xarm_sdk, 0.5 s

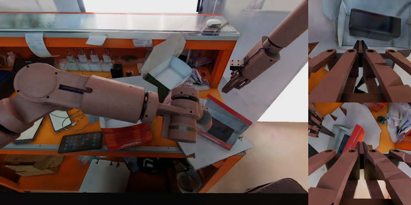R 462 -259 226, 26 17 -95, 93 -30 20, 0. L 391 -188 87, 35 -38 -86, -59 -80 12, 0. Base. Head 0 46. Camera 58 0 575, 69 0 -72, 0 -100 0
right.set_servo_cartesian([462.3, -259.0, 226.3, 168.3, -13.5, 74.8])
right.set_gripper_position(0)
left.set_servo_cartesian([390.7, -187.6, 86.6, 171.8, -30.2, -32.1])
left.set_gripper_position(0)
base.move(0.0, 0.0, 0.0)
head.move(0.0, 45.8)

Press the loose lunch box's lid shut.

right.set_servo_cartesian([455.8, -279.8, 215.4, 171.1, -16.3, 68.3])
left.set_servo_cartesian([390.7, -187.5, 86.6, 171.8, -30.1, -32.1])
head.move(0.0, 45.6)
